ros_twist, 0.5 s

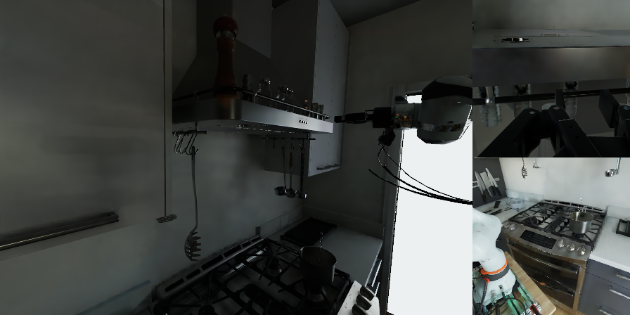R 491 -10 796, 87 50 0, -50 87 0, 42. Camera -6 688 703, 89 -45 -9, -45 -89 2

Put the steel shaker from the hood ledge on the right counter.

twist: {linear: {x: 0.064, y: 0.067, z: 0.093}, angular: {x: -0.01, y: 0.02, z: -0.03}}
gripper: {position: 0.042}
